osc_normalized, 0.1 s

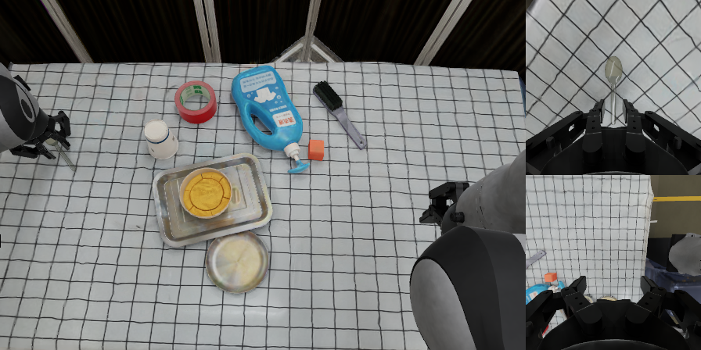R 326 -242 308, -2 0 -100, -100 -4 2, 85. L 566 483 40, -1 0 -100, 71 -71 0, 29. Camera 217 -6 834, 37 1 -93, 6 -100 1

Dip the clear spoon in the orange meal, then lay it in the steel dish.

[0.000, 0.000, 0.000, 0.000, 0.000, 0.000, -1.00, 0.005, 0.003, -0.007, -0.001, 0.001, -0.005, 0.31]
